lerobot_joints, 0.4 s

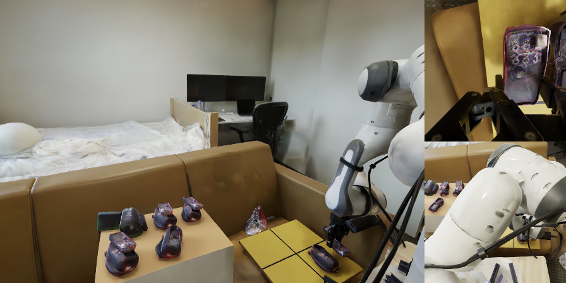R joints -53 57 0 -124 -23 182 -17, 328 -349 126, 4 0 -100, 21 98 1, 43. Camera 1 467 776, 81 -52 -28, -54 -84 0
{"j1.pos": -52.6, "j2.pos": 57.4, "j3.pos": 0.3, "j4.pos": -123.5, "j5.pos": -22.6, "j6.pos": 182.2, "j7.pos": -16.8, "grip.pos": 50}

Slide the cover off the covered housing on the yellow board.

{"j1.pos": -51.2, "j2.pos": 63.4, "j3.pos": -0.8, "j4.pos": -118.3, "j5.pos": -22.5, "j6.pos": 184.0, "j7.pos": -16.9, "grip.pos": 3}
